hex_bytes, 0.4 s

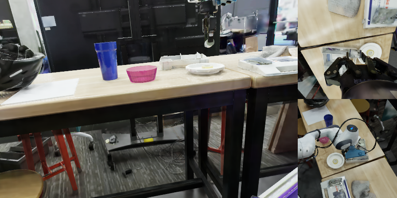R 267 54 935, 2 100 -1, -2 -1 -100, 52. Camera 173, -3 32 95, 100 8 0

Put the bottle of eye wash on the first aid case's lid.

9E39848128047F77E7DAE
